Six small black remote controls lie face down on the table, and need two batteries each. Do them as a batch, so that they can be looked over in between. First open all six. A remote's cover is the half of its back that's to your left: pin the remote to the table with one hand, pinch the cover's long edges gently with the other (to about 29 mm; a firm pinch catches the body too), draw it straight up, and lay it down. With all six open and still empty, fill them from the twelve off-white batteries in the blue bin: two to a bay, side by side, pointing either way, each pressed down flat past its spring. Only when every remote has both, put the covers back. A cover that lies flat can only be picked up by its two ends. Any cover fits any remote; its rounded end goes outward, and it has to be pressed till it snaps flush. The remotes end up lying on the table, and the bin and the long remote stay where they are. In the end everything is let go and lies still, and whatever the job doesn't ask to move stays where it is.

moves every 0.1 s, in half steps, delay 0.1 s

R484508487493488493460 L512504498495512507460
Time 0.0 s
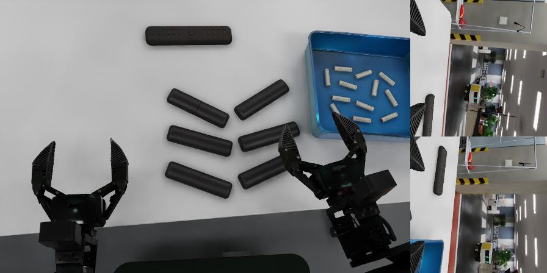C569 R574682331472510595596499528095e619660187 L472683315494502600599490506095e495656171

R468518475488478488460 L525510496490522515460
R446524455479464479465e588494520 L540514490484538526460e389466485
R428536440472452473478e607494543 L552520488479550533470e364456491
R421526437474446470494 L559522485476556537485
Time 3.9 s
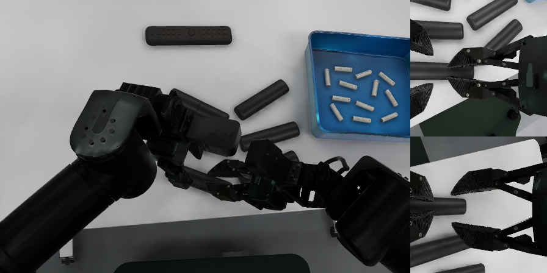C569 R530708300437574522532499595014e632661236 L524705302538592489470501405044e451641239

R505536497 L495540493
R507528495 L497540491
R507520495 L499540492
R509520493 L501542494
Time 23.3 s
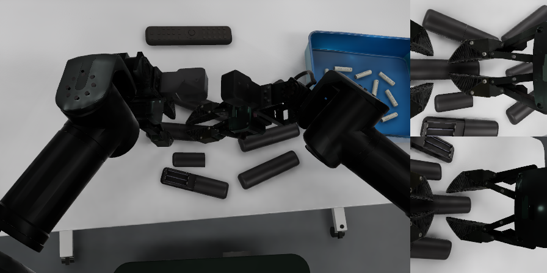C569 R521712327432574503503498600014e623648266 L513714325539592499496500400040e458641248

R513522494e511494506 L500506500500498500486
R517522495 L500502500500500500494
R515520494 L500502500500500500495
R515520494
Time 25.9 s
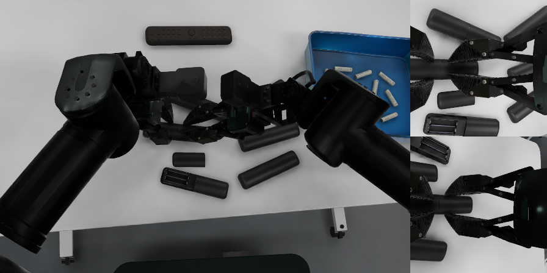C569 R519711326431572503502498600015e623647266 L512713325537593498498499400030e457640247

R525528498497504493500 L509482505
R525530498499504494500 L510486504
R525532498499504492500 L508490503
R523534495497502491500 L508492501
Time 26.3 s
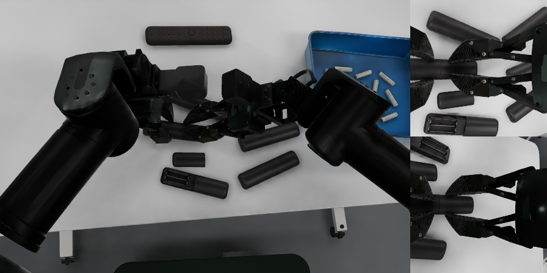C569 R519710326431572503502498600015e624647267 L512712325538593499497500400030e457640248

R523534495497502491500 L506494501
R523534495497502491500 L506496501
R523536495497504491500 L506496501
R523536495497504491500 L506496501
R523536494497504491500 L506496499
R523536494497502491500 L506498499
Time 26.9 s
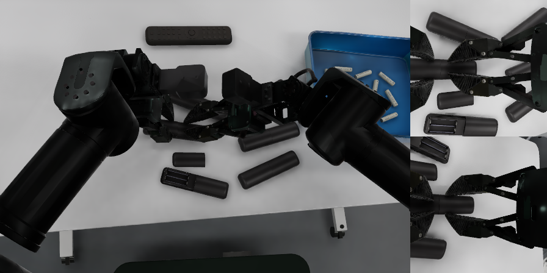C569 R520710327431572503502498600015e624647267 L512711325538593499497500400030e457640248

R523536494497502493500 L506498499
R523536494497502493500 L506498499
R523536494497504491500 L506498499
R523536494497504491500 L506498499
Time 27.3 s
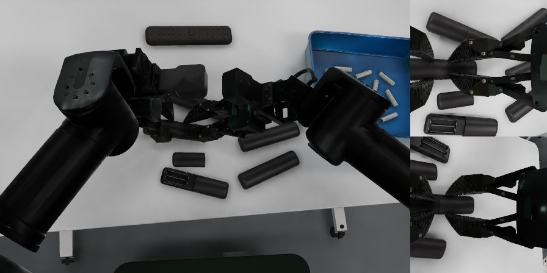C569 R520710327431572503502498600015e624647267 L512711326538593499497500400030e457640248

R523536494497504491500 L506498499
R523536494497502491500 L504498499
R523536494497502491500 L504498499
R523536494497502491500 L506494499500500498490
R523536494497502491500 L506490499
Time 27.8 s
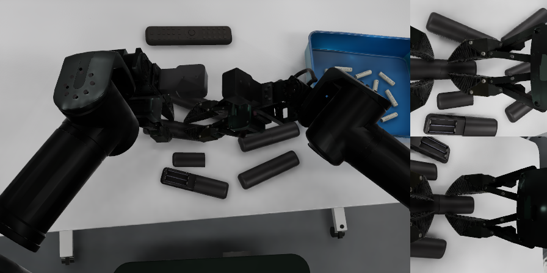C569 R520710327431572503502498600015e624647267 L512711326538593499497500400030e457640248

R523536494497504491500 L504488499
R524538492497504491500 L506486499
R524540492497504491500 L506488499
R526540492495504491500 L506492499
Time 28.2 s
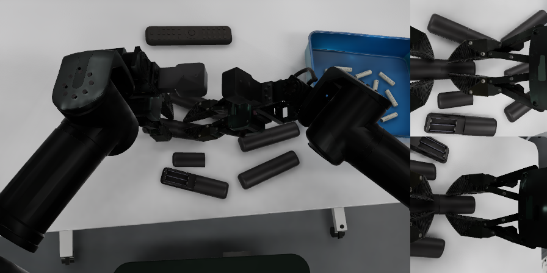C569 R519709327431572503502498600015e624647267 L511709326538593499498500400030e456639248

R526542492495504491500 L508494499
R526542492495504491500 L508494499
R526542492495502491500 L508494499
R526542492495502491500 L508494499
R526542492497504491500 L508494499
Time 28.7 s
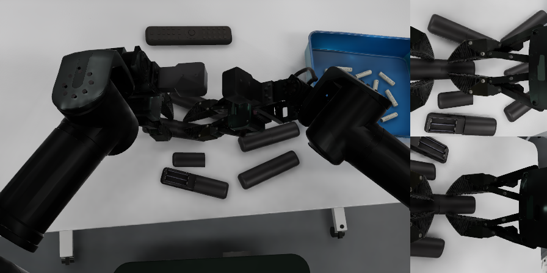C569 R519709327430572503502498600016e624647267 L511709326538593499498500400030e456639248

R526542492497504491500 L508494499
R526542492497504491500 L508494499
R526542492495504491500 L509494497
R526542492495504491500 L509496497
R526542492495504491500 L508496499
R526542492495504491500 L508496499
R526542492495504491500 L509496497
R526542492495504491500 L509496497500502498504
R526542492495504491500 L508496499
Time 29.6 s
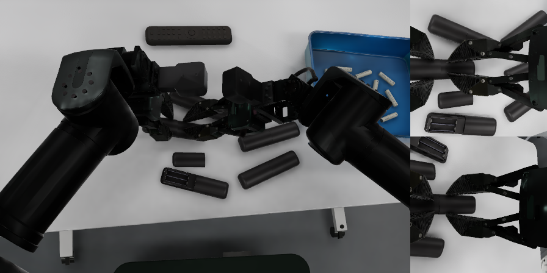C569 R519709327430572503502498600016e624647267 L511709326538593499498500400030e456639248

R526542492497504491500 L509496497
R526544492497504491500 L509496497
R526544492495504491500 L509496497
R528544492496502489500 L509496497
R528546490496502489500 L509494497
R528546490497504491500 L509494497
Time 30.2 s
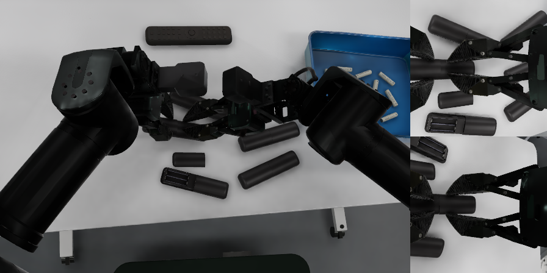C569 R519709327430571503502498600016e624647267 L511709326538593500498500400030e456639248

R528546490497504491500 L509496497
R528546490496504489500 L509496497
R528546490496504489500 L509496497
R528546490496504489500 L509496497
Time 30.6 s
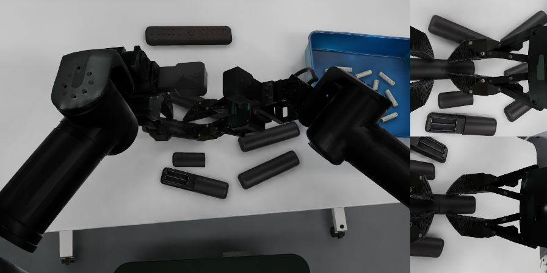C569 R519709327430571503502498600016e624647267 L511709326538593500498500400030e456639248

R528546490496502489500 L509496497
R528546490496502489500 L509496497
R528546490496504489500 L509496497
R528546490497504491500 L509496497
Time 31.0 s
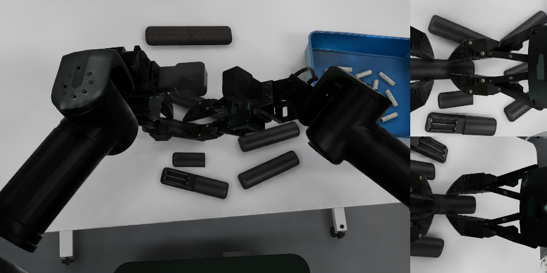C569 R519709327430571503502498600016e624647267 L511709326538593500498500400030e456639248

R528546490497504491500 L509496497
R528546490496504489500 L509496497
R528546490496504489500 L509496497
R528546490496504489500 L509496497
R500500500500500500500 L500500500500500500500
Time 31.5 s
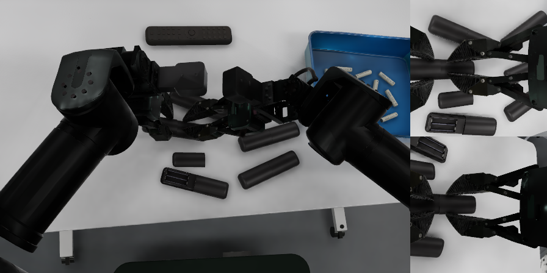C569 R519709327430571503502498600016e624647267 L511709326538593500498500400030e456639248

hold
R498496500
R499500496 L501506496
R499502496 L499506496
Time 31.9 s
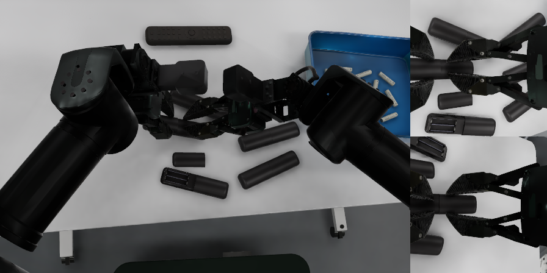C569 R519708328430571504503498600016e623647267 L512708326538592500497501400030e456639248

R499504496 L497508495
R499504494 L497508495
R500504490497500493500 L496516497
R500504486494500489500 L496524497
R498506490497498493500 L494530499
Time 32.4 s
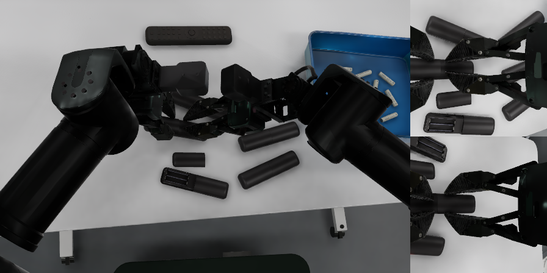C569 R519708327432574503503499600015e623647267 L512709326539592500497501400030e456639248

R497508495 L492534501
R502514500 L488532500
R500516498 L488526498
R500512498 L486518500499498504514
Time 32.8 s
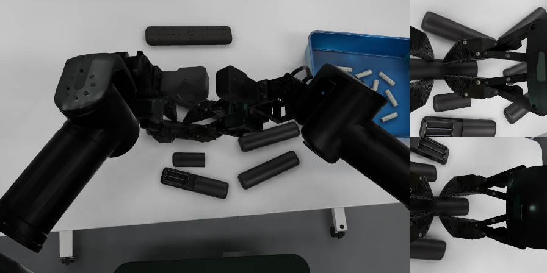C569 R519710326433575502503500600015e622646268 L513713326539592499496501400030e457640248

R500508498e505492507 L486514500499498504512
Re505492509 L486510502500498502509
R504502503 L488508502
R503500505 L488508502
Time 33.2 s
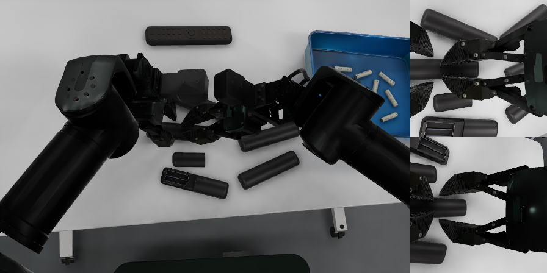C569 R519711326433575502502500600015e622646269 L513714325539592499496501400041e458641248

L488506502
L490506502
L492504501
L496502501
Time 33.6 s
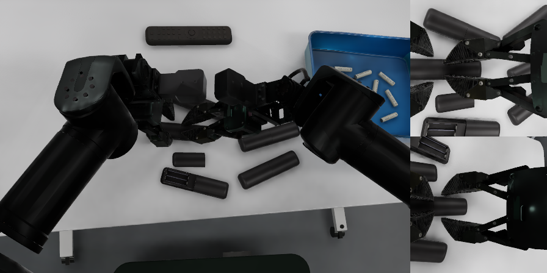C569 R519712326433575502502500600015e622646269 L512715326539592499497500400041e458641247

hold
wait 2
R505506497 L504500501
R507512495 L508500499
R511518494 L506500499498500500483
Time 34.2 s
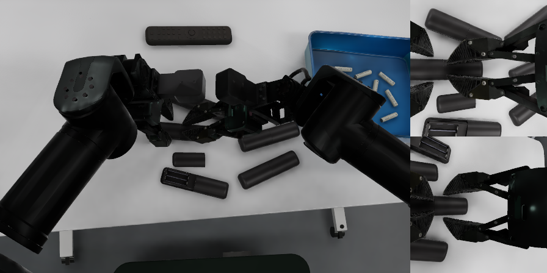C569 R520712326433575502502499600015e623646269 L512715326538592500497501400041e458641247

R511522494 L504500499498500500483
R511522494 L502500498498500500487
R511520494 L502500500500500500494
R511520494 L502500500500500500494
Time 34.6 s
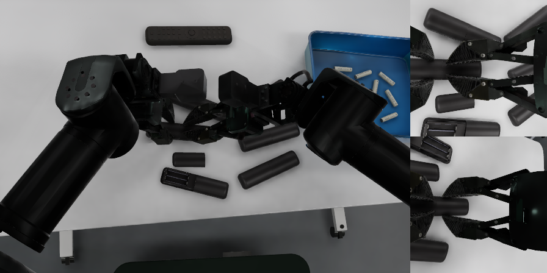C569 R519712326432573502502498600015e623646268 L512715326538592499497500400030e458641248

R511520494 L502500500500500500494
R511520494 L502496500500500500504
R511520494 L502492500
R511520494 L502482500
R511520494 L502474500
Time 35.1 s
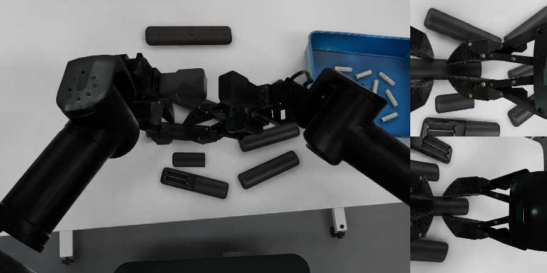C569 R519712326432573502502498600015e623646268 L512715326538593499498500400030e458641248

R513520494497504495500 L504462501
R515524496497504495500e507494505 L508452503
R517528497497504493500e507494505 L509458505
R523532497499502492500 L515464506503504496500
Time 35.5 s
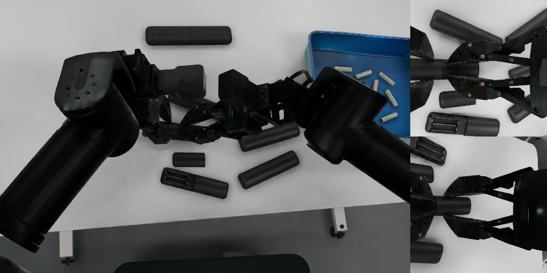C569 R518711326431572502502499600015e624645269 L511711325537593498499499400030e457640248

R513520496 L506484503
R513520496
R513520496
R513520496
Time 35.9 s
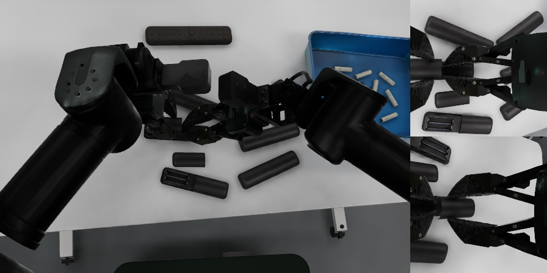C569 R519712326432573502502499600015e625645269 L513707326538592499497500400030e455638247

R513520496
R513520496
R513520496
R513520496
R513520496
R513520496
R513520496
R513520496
R513520496
R516494500 L482498485500504502500
R519468505 L466498468501506504500
R533466546498526498500 L436498443501510508500
R541470585502548500500 L419500425500516510500
R541490575500544500500 L425522438500516510500
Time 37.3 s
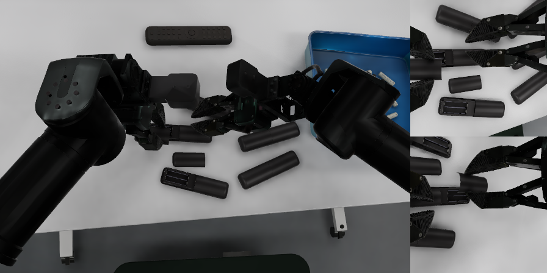C569 R527708335435575514520499598015e626644269 L502706316534594497489501401030e449636242

R526498551500530502500 L448546455500514510500
R508500524500514502500 L475550476499508508500
R503502505 L490546488499506506500
R496500497 L500528500500502502514
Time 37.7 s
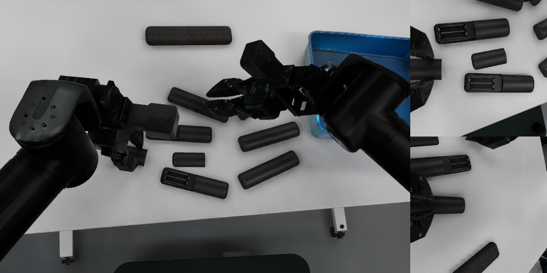C569 R530707342437575522533499595015e626646268 L495713310528596495482500402030e444634236

R496500497 L502514500500500500514
R496500497 L502504502500500500512
R496500497 L500504500500500500505
hold
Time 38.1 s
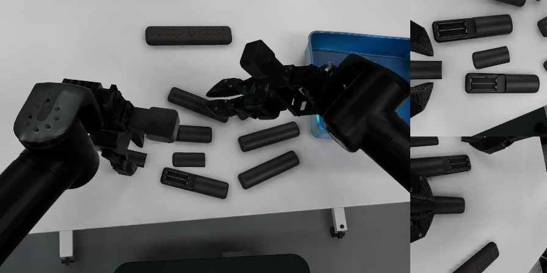C569 R530707342437575522533499595015e626646268 L496716310528596495481500402043e445635237

hold
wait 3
L504476503
L507454507
L537450546501506496500
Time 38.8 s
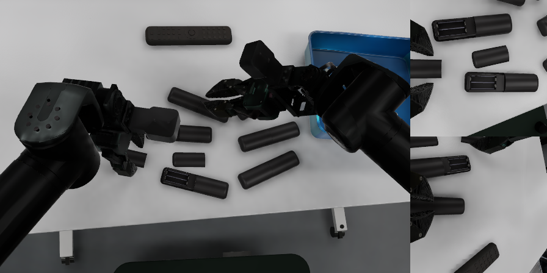C569 R530707341437575522533499595015e626646268 L496713310528596494481499402043e447635240

L562464581499510492500
L586480600500512490500
L587488605499512492500
L586490600499512492500
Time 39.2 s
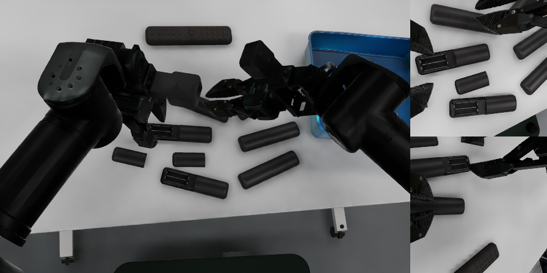C569 R530707341437575522533499595015e626646268 L510709327533594490473499404043e459635253

L580490596499510492500
L559492574499506494500
L546492554499504496500
L522494530
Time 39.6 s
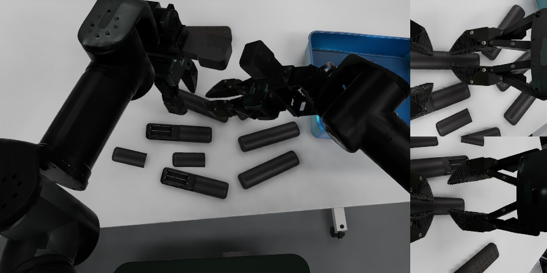C569 R530707341437575522533499595015e626646268 L521708340536593487468499405043e474633267

L510494512
L500496502
hold
hold
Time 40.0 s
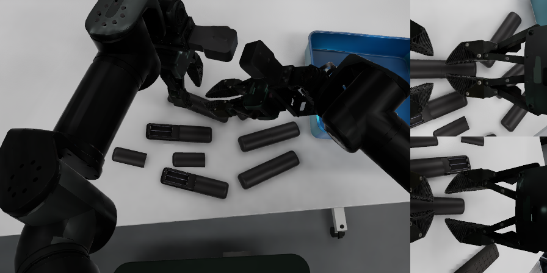C569 R530707341437575522533499595015e626646268 L523708343536592487468500405043e479631270

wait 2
R498514498 L500510500
R496530497 L500522500
R501534496 L500528500
R505528497 L502528500
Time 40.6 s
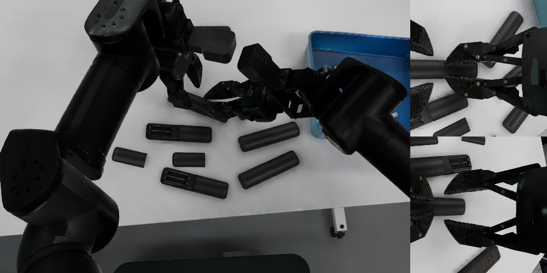C569 R529710341437574522533500595015e625646267 L523710343537592487468500405043e479631271

R509522497 L500524500
R511524494 L500518500
R513522494 L500510502500500500481
R513520494 L500506502500500500481
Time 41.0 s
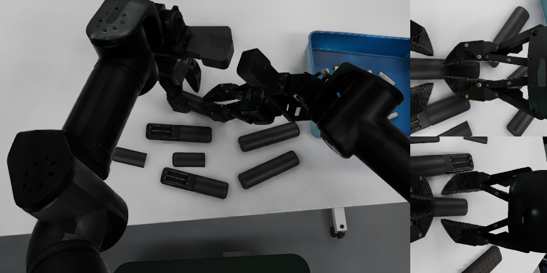C569 R529712341436573523532499595015e625647266 L523715343537592487468499405041e482631271

R513520494 L500502502502500500485
R513520492e508496503 L500500500502500500494
R513520492e508496503 L502500500500500500494
R515520494 L502500500500500500494
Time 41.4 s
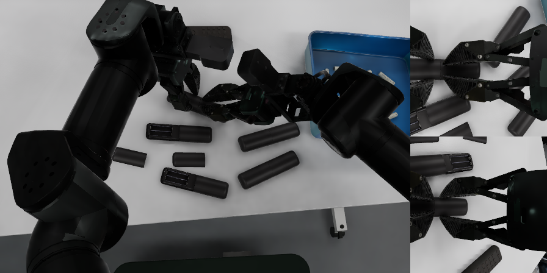C569 R529712341436573523533499595015e626647266 L523715343536592487468500405030e482632271

R515520494 L500496500500500500504
R515520492 L500492500
R515520492 L502484500
R515520494 L502474502
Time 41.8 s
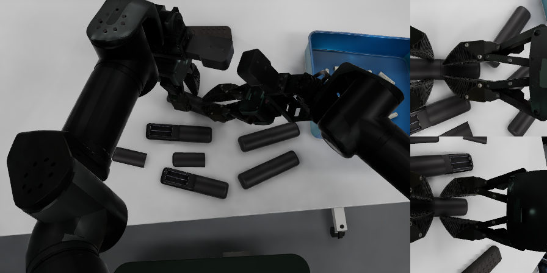C569 R529712341435573523532499595015e626647267 L523715342536592487468499405030e481632271

R517522495497502495500 L504462503
R519524495497502493500 L507454505
R523528495497502493500 L509460505
R517522495 L505476505
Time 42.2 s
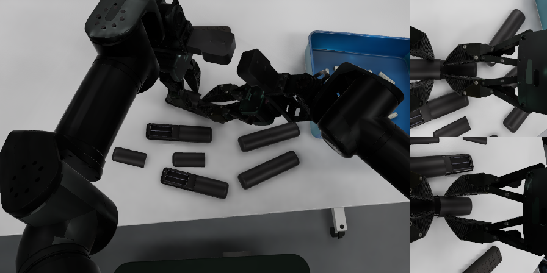C569 R529712341436573523532499595014e626647267 L523709343536592487468499405030e479631270

R515520496 L498492500
R515520496e507494505 Le493492503
R515520494497502495500e507494505 Le495492503
R517520495497500493500 L495498503
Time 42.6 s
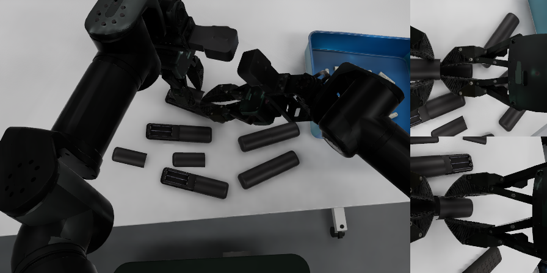C569 R529712341435573523532499595014e626646267 L524707343537592487468500405030e478631270

R517520495497500495500
R515520494
R517520495
R517520495
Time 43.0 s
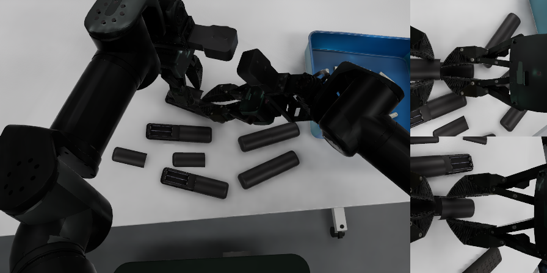C569 R529712341435573522532499595014e627646268 L523707343536592487468500405030e477630270

R515520494
R515520494
R517520495
R517520495
R517520495
R523492497 L474500500502498502500
R529466498 L445498500501494504500
R574464518500478498500 L399498498501488508500
R612470536502456500500 L373498498502486510500
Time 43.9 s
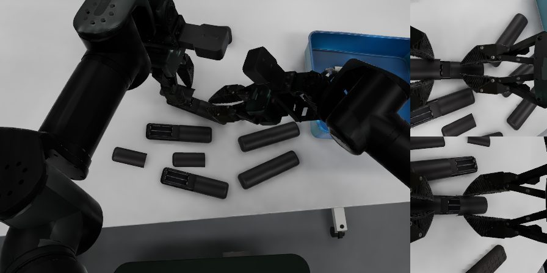C569 R532707339433573515524502597014e631642269 L514707343535593490471500404030e472630268

R657500555503456492500 L385520498502486510500
R646504549503458494500 L413542497502486510500
R612506538503468496500 L459550494501490508500
R586506532501480496500 L483548493499494506500
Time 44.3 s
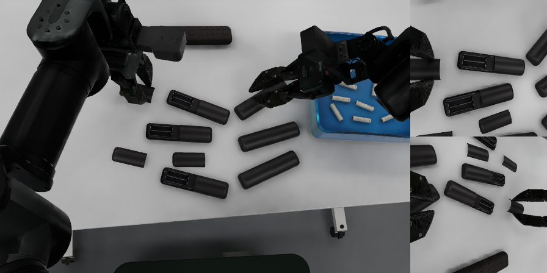C569 R557707346433574498496500600014e638634274 L497711344529595494479501402030e466629265

R540502516500490498500 L499530496500498502514
R513500508 L501514496498500500514
L498504498498500500511
L498502500500500500505
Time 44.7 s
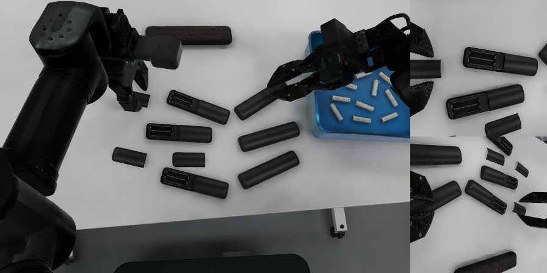C569 R564707349434575494490500600014e636631277 L496716343528596494481500402042e467631265

hold
hold
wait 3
L508474499500498500500
L514448500
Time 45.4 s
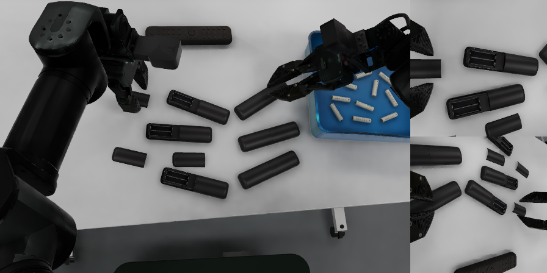C569 R565707349434575494490500599014e636631277 L496716343528596494481500402043e467631265

L568452505503478496500
L614472508503456494500
L650490499502454490500
L654496498502454490500
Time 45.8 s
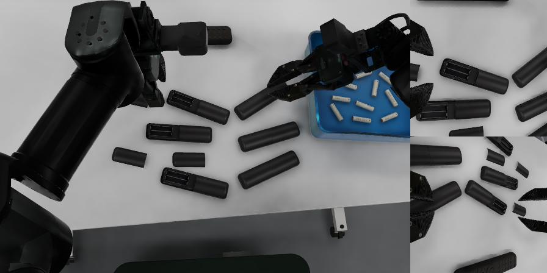C569 R565707349434575493490500599014e636631277 L514708344531595503508501400043e470635263

L654498500504454490500
L658498498504454488500
L652498497502454488500
L648496497500456490500
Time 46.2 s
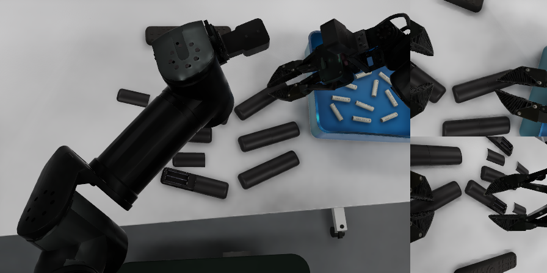C569 R565707349434575494490500599014e636631277 L542708345532593518543502410043e487642263

L616496496499468492500
L588498495499478494500
L539502498498488498500
L519502495
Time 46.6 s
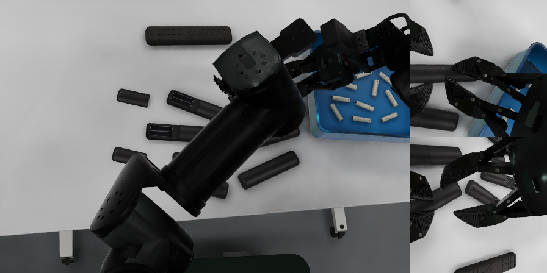C569 R565707349434575494490500599014e636631277 L559708346532592524558501418043e503645263

L498502500
hold
hold
R500508500 L498512500503498494500
R500516500 L498522500508498489500
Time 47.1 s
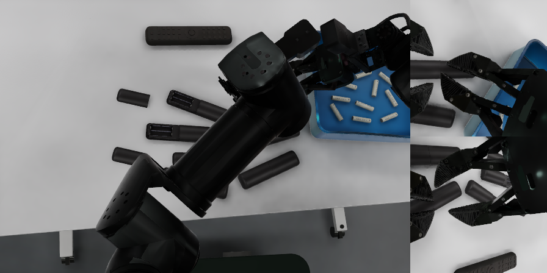C569 R565707349434575494490499599014e636631277 L560708346533591525559501419043e504646262

R504520501500500486500 L497532493503500492500
R506520499502500472500 L499534492
R498512502503500482500 L500524498
R498514500 L502518498e487496504
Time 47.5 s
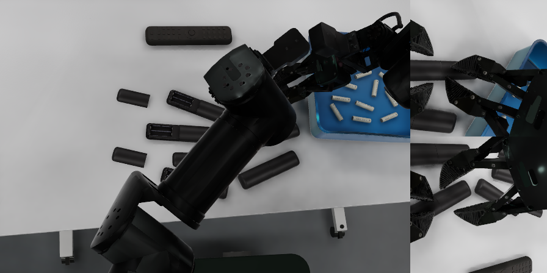C569 R566711349443582494490500599014e635631278 L559714345536590526559500419043e503649259

R507522495 L502512500500500500481e483494507
R505524491 L491506505502500502481
R505522491 L496502501502500500485
R505520491 L500502498500500500494
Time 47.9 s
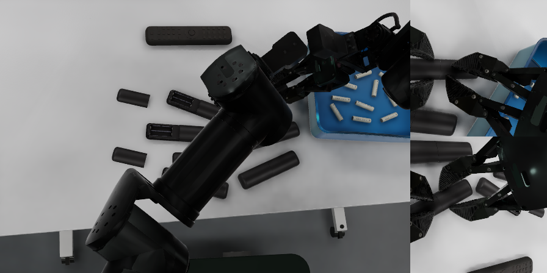C569 R566712350443582495489499599014e635631278 L559715345536589526559500419030e502649260

R505520491 L500502498500500500494
R507520491 L500502498500500500494
R507520491 L500498498500500500504
R505520491 L500494498
R507520491 L500484500e486488514
R509520491 L502474500e483484518
